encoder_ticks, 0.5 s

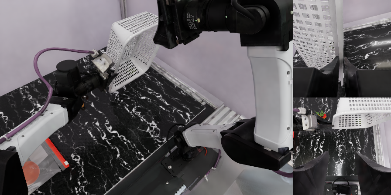R joints -10 56 114 -83 -10 -4, 159 -305 444, 91 0 -41, 1 -100 0, 48. L joints -51 129 103 18 32 24, 351 -250 211, 12 -99 -10, -94 -8 -34, 8. Camera -126 2 698, 48 -42 -77, -66 -75 0
1931,2688,3348,1107,1939,2001,48,1463,3518,3224,2258,2409,2318,8

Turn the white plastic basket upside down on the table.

1931,2688,3348,1107,1939,2001,49,1444,3480,3118,2377,2393,2651,0
